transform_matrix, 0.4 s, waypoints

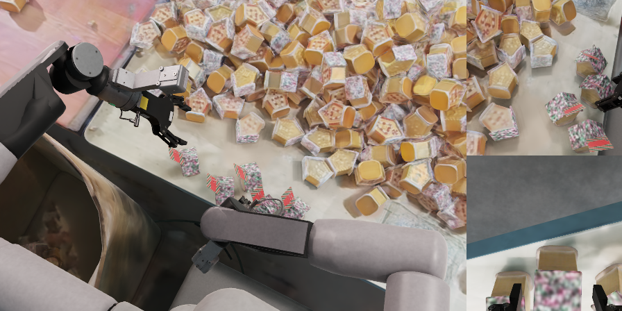R 315 98 47, 35 -14 -93, 37 93 0, 64. L 385 317 212, 21 -58 -79, -94 -34 0, 70. Camera 106 55 1101, 28 14 -95, 45 -89 0
right matrix: -0.863 0.366 0.348 0.315 0.339 0.931 -0.139 0.098 -0.375 -0.002 -0.927 0.047; gripper: 0.064
left matrix: 0.270 -0.939 0.212 0.385 -0.741 -0.344 -0.576 0.317 0.614 -0.002 -0.789 0.212; gripper: 0.070

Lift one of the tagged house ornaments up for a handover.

right matrix: -0.863 0.365 0.349 0.317 0.337 0.931 -0.139 0.097 -0.376 -0.002 -0.927 0.034; gripper: 0.063
left matrix: 0.270 -0.939 0.213 0.385 -0.742 -0.344 -0.576 0.317 0.614 -0.002 -0.789 0.212
